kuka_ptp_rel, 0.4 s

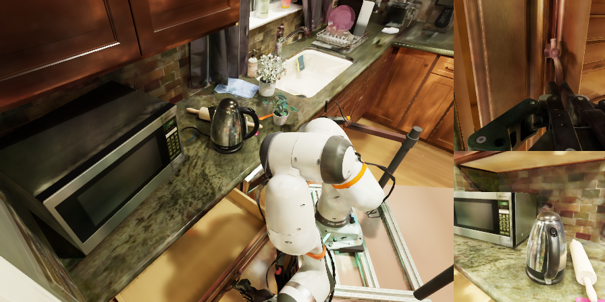R joints 23 36 40 -138 -87 96 79, 341 254 -126, 71 -51 -49, -40 29 -87, 8. Camera 344 591 843, 6 -72 -69, -100 -9 0

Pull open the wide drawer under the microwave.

PTP_REL {A1 1.37, A2 0.55, A3 0.45, A4 0.65, A5 1.26, A6 -0.83, A7 0.41}
GRIP(0.4)
